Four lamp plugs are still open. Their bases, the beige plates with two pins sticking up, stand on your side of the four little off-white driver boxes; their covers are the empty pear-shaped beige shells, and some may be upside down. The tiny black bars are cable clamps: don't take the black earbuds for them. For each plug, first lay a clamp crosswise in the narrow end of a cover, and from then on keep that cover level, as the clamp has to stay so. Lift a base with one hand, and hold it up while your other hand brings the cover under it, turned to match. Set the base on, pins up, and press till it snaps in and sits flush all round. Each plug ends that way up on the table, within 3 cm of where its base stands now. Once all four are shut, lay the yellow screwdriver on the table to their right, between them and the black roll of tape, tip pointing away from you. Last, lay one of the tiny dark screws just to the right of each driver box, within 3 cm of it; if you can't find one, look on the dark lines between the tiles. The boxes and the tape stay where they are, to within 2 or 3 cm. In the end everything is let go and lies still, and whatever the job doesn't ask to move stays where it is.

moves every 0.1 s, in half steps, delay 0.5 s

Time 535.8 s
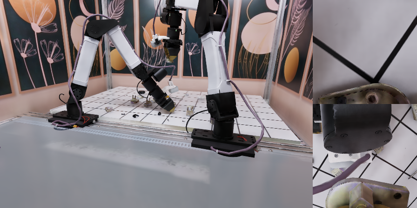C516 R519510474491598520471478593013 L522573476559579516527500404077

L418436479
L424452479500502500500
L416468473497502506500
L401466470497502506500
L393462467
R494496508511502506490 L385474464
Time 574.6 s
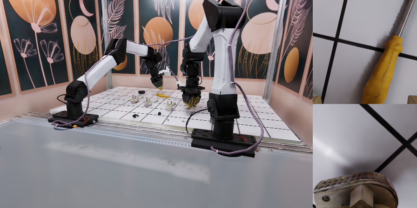C516 R542564456501600501591499541013 L514561546542591506489512401050

R500528500497500500516 L492536483494504503500
R503482489497502500513 L496518490496504501500
R507432482 L492516491494502503500
R507412485503502500500 L493516490494502503500
R506404492506504500500 L496516487494504503500
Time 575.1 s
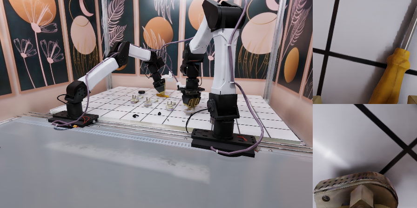C516 R542566456501600502591498541013 L517569546539592507487513402050

R527424462499516499500 L496514487494504503500
R551446426487528498500 L496514487494504503500
R573448409487544498500 L496514487494504503500
R582450404490554498500 L496512487494504503500
R582462409494560500500 L496510487494504503500
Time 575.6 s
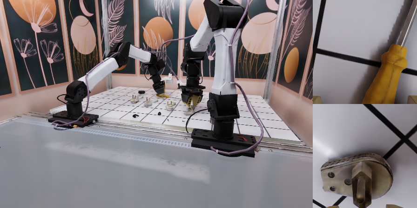C516 R543561456501600502591498540028 L516571545539592506487512402050

R583476416496564501500 L497508489
R582490418496564501500 L499502490
R578498422494564503500 L500498494
R573498426496556501500 L501498496
R569498430496548501500 L501498496
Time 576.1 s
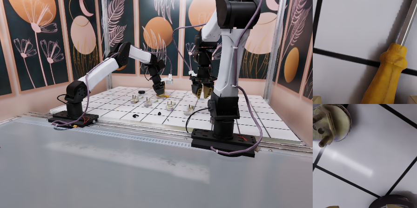C516 R553551448501600504597498523028 L516572545539592506487512402050

R574500442501544499500
R579502452504540496500
R571514456500532500500
R566524464499524501500
R544524474496516504500
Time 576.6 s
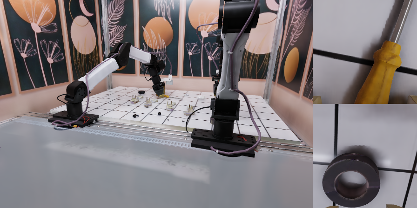C516 R573549435503600504597498476028 L516573544538592504485510402050

R527520479494510506500
R511506489
R504502496
hold
hold
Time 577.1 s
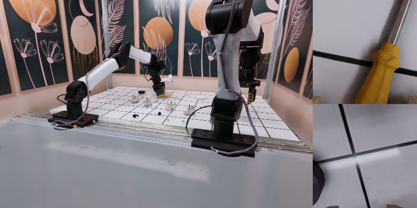C516 R589552424503600501586498448028 L516573544538592504485510402050

hold
hold
hold
hold
hold
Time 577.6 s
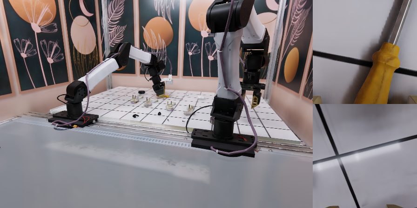C516 R591554422501600499584498446028 L516573544538592504485510402050

L500496500501498499460
L500496500501498499460
L500496503503498500471
L499492504503498500478
L499492504503498500478
L499492504503498500478
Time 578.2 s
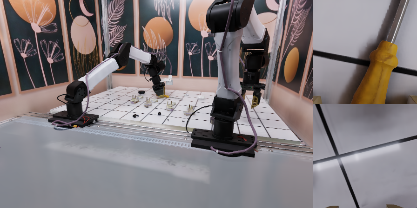C516 R591554422501600499584498446028 L516573544538593503485509402050

L499492504
L499492504
L489434503503494500490
L480376497503492500490
L486362472500480506490
L499356453501470507490
L515362427500458508490
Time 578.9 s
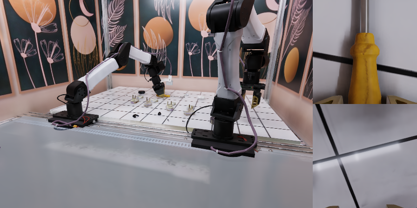C516 R591554422501600499584498446028 L516574543538592502485509402023

L531380397497452508490
L541416379493446507490
L543438380493440507490
L550456393496434501490
L557466403501430496490
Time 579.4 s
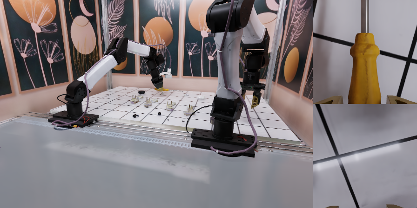C516 R591554422501600499584498446028 L513560540535594504494506400023

L552472402503428494490
L555470402504426490490
L547468399506426492490
L535468396506424494490
L543478397509424492490
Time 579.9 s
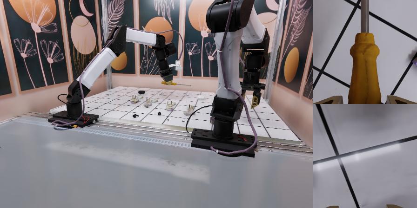C516 R591554422501600499584498446028 L523549513527596506520501402023

L550492399509426492490
L552492399512428486490
L557496398513430485490
L560514395512434480490
L568524392510436476490
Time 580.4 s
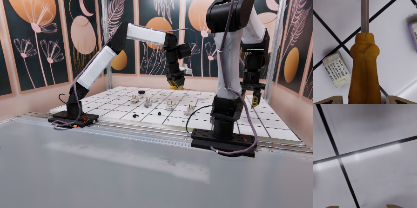C516 R591554422501600499584498446028 L530551490520597511551499414023

L576544398508444468490
L589554402506450460490
L565578429506460469490
L545594451507470479490
L523582486506480489490
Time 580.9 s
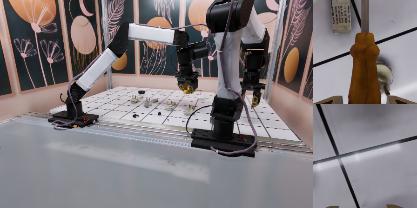C516 R591554422501600499584498446028 L542550460522595521579495439023

L514570509507488496490
L508550514508494500490
L506536509508500503490
L506528509508500503490
L504526510508498503490
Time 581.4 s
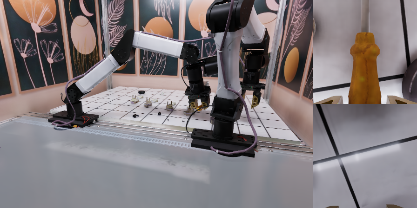C516 R591554422501600499584498446028 L550564439527593525589487456023

L505524511510498502490
L505520511508498500490
L507518513508498500490
L507518513508498500490
L505514511508498500490
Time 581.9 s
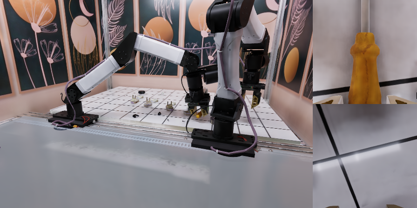C516 R591554422501600499584498446028 L549570439525593525590488457023

L508506509507498499490
L508494506
L510492502
L507490502
L506492500
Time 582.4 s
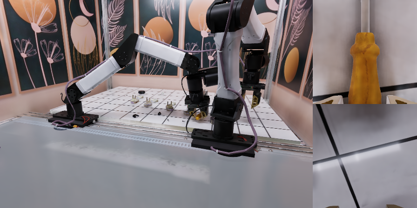C516 R591554422501600499584498446028 L549573439523593527590490457023

L501496499
hold
hold
hold
hold
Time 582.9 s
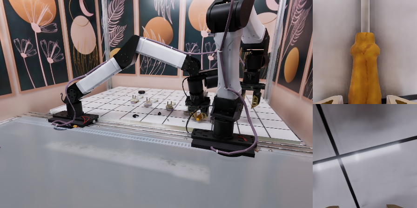C516 R591554422501600499584498446028 L550574441524593529590491458023

hold
L499500501500500500514
L500500500500500500510
L500500500500500500508
hold
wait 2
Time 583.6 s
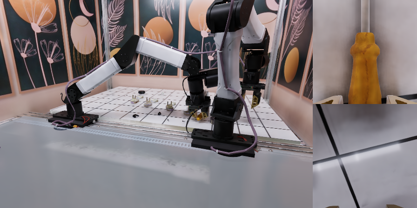C516 R591554422501600499584498446028 L550573441524592530590490458023

hold
L493448504
L487398510500500497500
L490384507499500493500
L491386503497500491500
L469396525493494493500
L448408547489486497500
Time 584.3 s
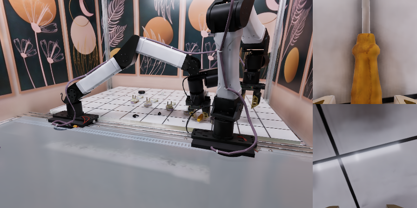C516 R591554422501600499584498446028 L550573441524592530590490458032

R473496495501502499500 L432414577486478494500
R446492494504504496500 L432420594483472488500
R424496499503498497500 L424444596482468490500
R417502503500494500500 L425460592480468491500
R408514503494490506500 L419476589479466493500
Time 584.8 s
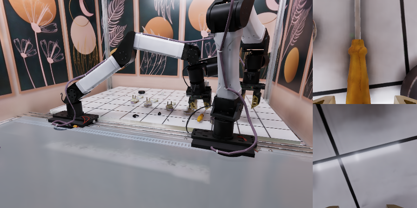C516 R591554422501600499584498446028 L550561442527592529590487459032

R401518501493486507500 L414484589477462494500
R402514511497484503500 L401488588477458500500
R405510523503482503500 L393486585476456504500
R408516526499482501500 L393484582475454502500
R408522526494482503500 L393486579473454501500
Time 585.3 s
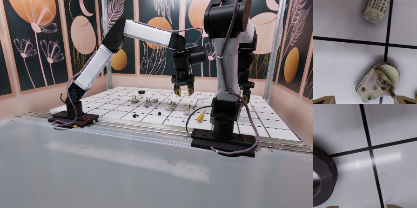C516 R580553425505600505588498452028 L534553463519594529597487479032

R400514538497480503500 L390486576473452501500
R395502549504478501500 L393486573473452501500
R382496553508474503500 L401494576472452500500
R373494556510474504500 L410500579472452500500
R366502546506474503500 L413498579472454497500
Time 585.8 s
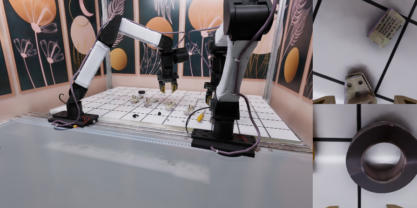C516 R561556428502600505596500471028 L517554483509596525599489506032

R359506539504474501500 L415500579472454497500
R365506536506476503500 L410508571470456498500
R375506535507482504500 L407510568469458500500
R425522517504490501500 L409508564470464498500
R465542498499496496500 L413506565470470498500
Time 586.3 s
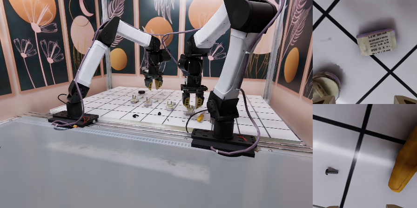C516 R536559434499600503600501500028 L496555508501599516590492544032

R497532494496500493500 L417508567475474494500
R510520496492502491500 L425512570479476493500
R508508500493502493500 L444526571490480487500
R507506502494502494500 L464538577499484484500
R504504501496500493500 L483554528492492491500
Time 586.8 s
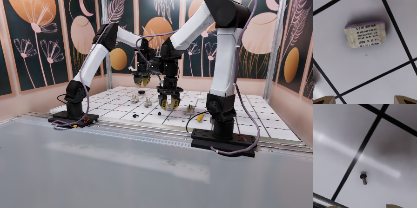C516 R514561437497600504598502518028 L478555531499600507572496569032

R504504501497500494500 L499562493487496498500
R504504501497500494500 L506544475487500498500
R504502501496500496500 L512530472489502497500
R504502501496500496500 L513518479490502496500
R504498501 L516512482492502494500
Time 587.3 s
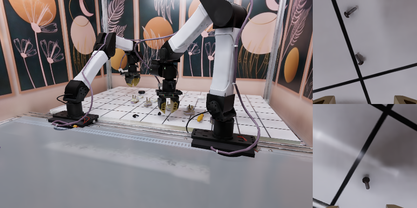C516 R513564436499600502598501519028 L463560550501600505557495582032

R506498500 L514512480492502494500
R506498497 L514512480492502494500
R503500497 L513512482493502496500
L509508486494502497500
L506504492
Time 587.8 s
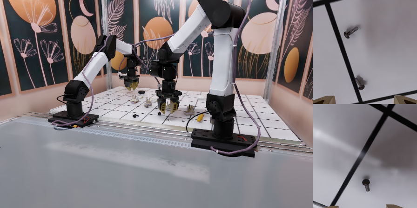C516 R513565436500600501598500519028 L461565551500600503555498583032

hold
hold
hold
hold
hold
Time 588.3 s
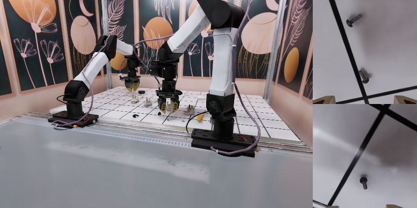C516 R514564436501600500598499519028 L463566548502600500556499583032

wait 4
R499510504503492500500 L506504506504494499500
R496522507504482501500 L514510512509488494500
R497530506504476501500 L513520507507484496500
R497534506504474501500 L511522506506484497500
R500538500504474501500 L510514507506484497500
R500538500504476501500 L508512509506484497500
R501534499504482501500 L501510504501488499500
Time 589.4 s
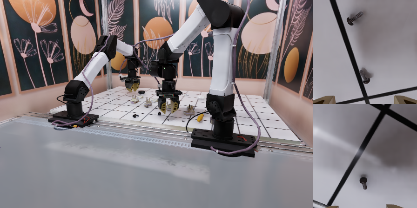C516 R514564436501600500598499519028 L463567548502600499556499583032

R500528500503490500500 L496510501499492501500
R499520501504494501500 L496504501
R499516501 L496504501
R500512500 L496504501
R500512500 L496504501
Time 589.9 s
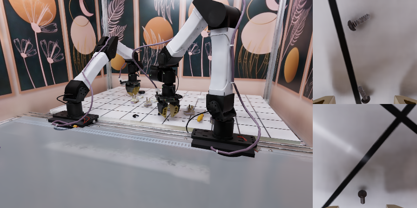C516 R514569435502600499594499534028 L464574548503600500549499587032

R500512500 L496504501
R501508501 L496504501
R500504503 L496502501
hold
L499496501
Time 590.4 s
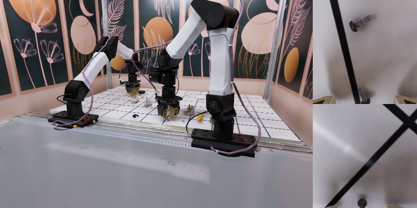C516 R514571436502600499593499537028 L464574548503600500547499588032

L499496501
hold
hold
hold
hold
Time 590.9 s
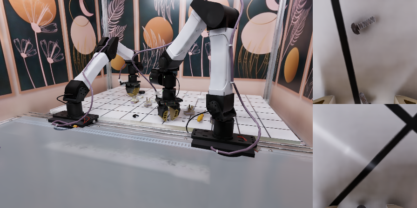C516 R514573435501600500593499537028 L464575548502600500546499589032

hold
hold
hold
hold
R500498500499500501472 L500500500500500500468
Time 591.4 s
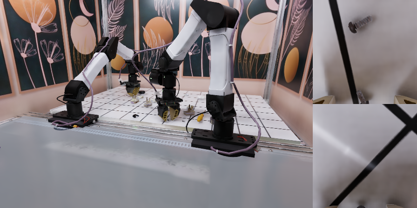C516 R514573436501600500593499537028 L464574548502600500546499589032

R500498500499500501472 L500500500500500500468
R499498499499500501491 L500500500500500500489
L499514499
L499510499
L500504500
R507458490497500500496 L496446493503502500500
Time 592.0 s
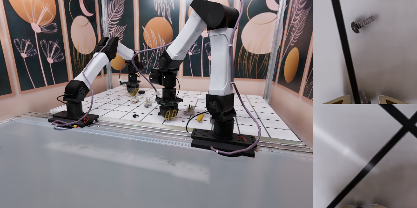C516 R515573436502600501593498537007 L464573548502600500546499589006

R517418483496500499496 L493390487504502499500
R525414503492490494496 L522374476510504496500
R532432527486480491496 L553362471517506492500
R542452557483470488496 L586388453519514490500
R548456570482460490496 L608424434516520490500
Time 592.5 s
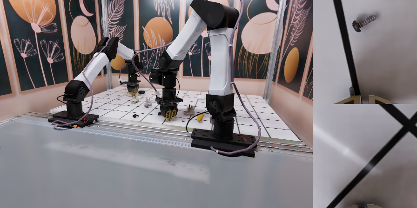C516 R515572436501600501593498537005 L464574547502600499546500589000

R545462590486452494496 L616460424511522492500
R544470602492448497496 L616480430513522490500
R545490604492446497496 L580520462511518492500
R545504604489446497496 L545552484509516494500
R545516610492448497496 L501546510506506497500
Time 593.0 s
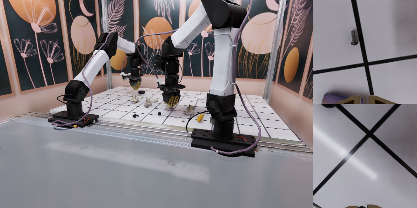C516 R518558444501600502590499544005 L472563542504600502550497586000

R544522614493450498496 L474532531506500497500
R539542618501456499496 L468518533504498499500
R534558624508462500496 L469516525
R518570596506472500496 L486508511500502500500
R502572582507480502496 L501504499499502501500
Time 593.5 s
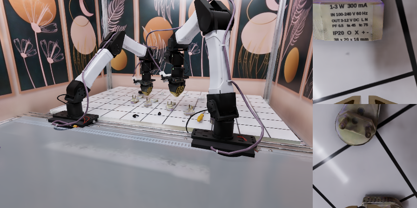C516 R527553469501600503576497565005 L487570528503600500563499578000

R478558549504490501496 L506498500
R463546531504498501496 L504496501
R467542509497498500496 L503492503
R472548494489496500496 L503492503
R482544493487498498496 L503492503
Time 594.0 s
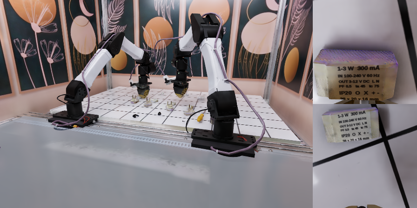C516 R535560489501600506561495579005 L482574531503600499560499580000

R490534498490502498496 L503492503
R493520501 L503492503
R491514503 L501494501
R493514501 L501494499
R492514500
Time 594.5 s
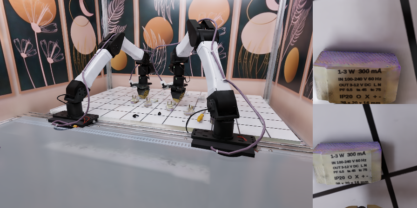C516 R532568492501600504557496582005 L482575531502600499560499580000

R493514498
R494512494
R499506493
R500502494
R501500496
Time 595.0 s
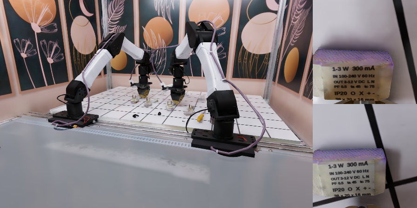C516 R531570493501600503557497582005 L482574531502600499560499580000

hold
hold
hold
hold
hold
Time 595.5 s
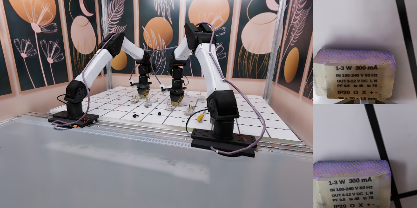C516 R530572492501600502558498582005 L482574531502600499560499580000

R500500500500498500514 L502450493
R500500500500498500510 L500398486503502497500
R506444492501498501507 L500392489
R513390482503498500500 L497398489506502497500
R508386459507492502500 L469436511500496500500
R504396441511486503500 L442474529494490506500
R498422424515482504500 L416486557494482503500
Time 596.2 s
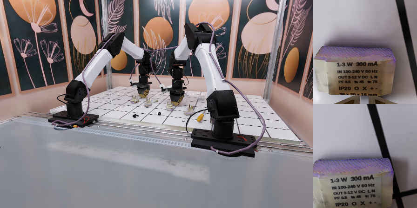C516 R531572492501600501558498582011 L483572531502600499561500579000

R494450416515480504500 L393498579494472503500
R493472412514478503514 L397510583499472501529
R494478419518478505514 L414514578500478500529
R494484416518476505508 L448532550501488499519
R496488412517476506500 L473550529501494499500
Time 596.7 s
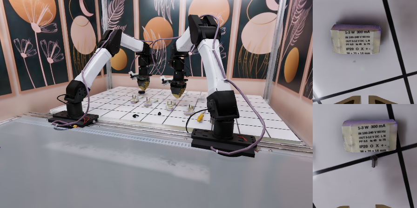C516 R531560488501600503557497582015 L483561531502600500562499579000

R496494407515476504500 L489544508497498500500
R497498402513478504500 L494534500496498501500
R499502398510482504500 L497520503
R499508395510488504500 L497514506
R494518419513490507500 L497512506
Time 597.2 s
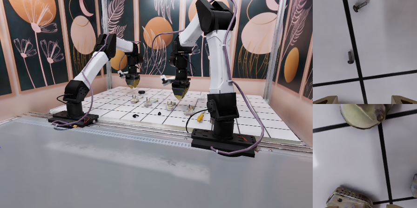C516 R532556463501600502546498589028 L464562548503600501547498588029

R488528442514492509500 L497512506
R489538474507496504500 L497512506
R492546491497498500500 L497512506
R493532504 L497510506
R494524506 L497508506
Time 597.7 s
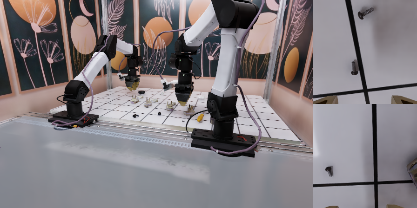C516 R532557439501600502534498594028 L464565548502600499547500588029

R493510507507500504500 L499506504
R494508506507500504500 L500504503
R496508504507500504500 L500504500
R496508504507502504500 L500504497
R496504504504502504500 L499504496
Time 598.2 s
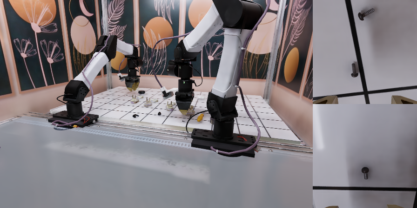C516 R532563432503600498530501595028 L464566548502600499547500588029

R494500506504500504500 L499504496
R496496504
R497496503
hold
hold
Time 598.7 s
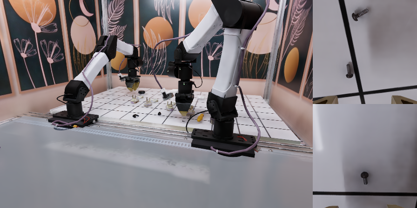C516 R532565432503600499530500595028 L464566548502600500547499588029

hold
hold
R497510503501494501500 L510484504509496494500
R496520507506488503500 L518468510519492490500
R497528506504486501500 L517474503517490492500
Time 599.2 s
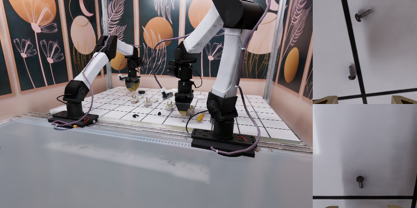C516 R531564433501600501530498595028 L464567548502600499547500588029

R499530504501484501500 L513462504519490490500
R497530506501484501500 L514458509519492490500
R500534503499484499500 L511464509516494493500
R501532499497488497500 L510492507510496496500
R501528499497492497500 L506516503504500499500
R501518499497494497500 L501514501501502499500
R501512499496496499500 L499508501500502500500
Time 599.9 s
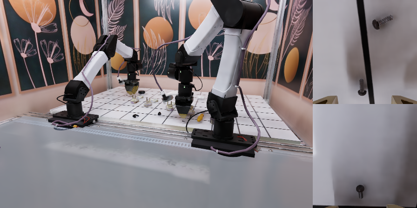C516 R531568433500600503526497597028 L463571546502600499543500590029

R501510499496496499500
R501510499
R503510497
R503510497
R503508497
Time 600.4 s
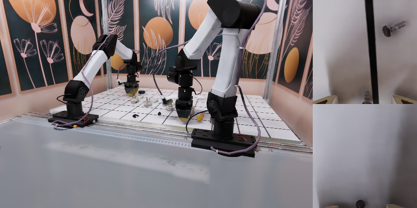C516 R531571433500600503522497598028 L463574545502600500541499591029

hold
hold
hold
hold
hold
